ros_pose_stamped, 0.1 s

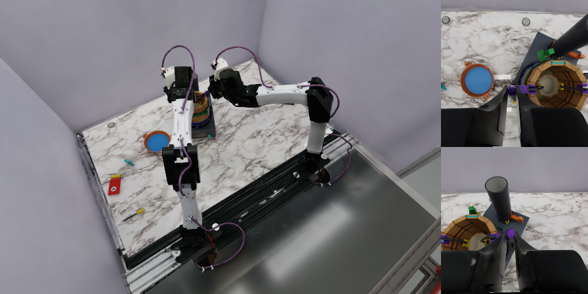R 486 -65 235, 97 4 -25, 4 -100 -2, 13. L 485 112 230, 79 3 -62, 4 -100 1, 14. Camera -183 311 940, 45 -29 -85, -54 -84 0
right_pose: {position: {x: 0.4855, y: -0.0653, z: 0.2353}, orientation: {x: -0.790, y: -0.011, z: -0.612, w: 0.019}}
right_gripper: {position: 0.0134}
left_pose: {position: {x: 0.4847, y: 0.1115, z: 0.2298}, orientation: {x: -0.899, y: -0.021, z: -0.438, w: 0.005}}
left_gripper: {position: 0.0135}

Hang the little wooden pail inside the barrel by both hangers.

right_pose: {position: {x: 0.4857, y: -0.0664, z: 0.2274}, orientation: {x: -0.791, y: -0.011, z: -0.612, w: 0.019}}
right_gripper: {position: 0.0004}
left_pose: {position: {x: 0.4846, y: 0.1104, z: 0.2268}, orientation: {x: -0.898, y: -0.023, z: -0.440, w: 0.002}}
left_gripper: {position: 0.0004}
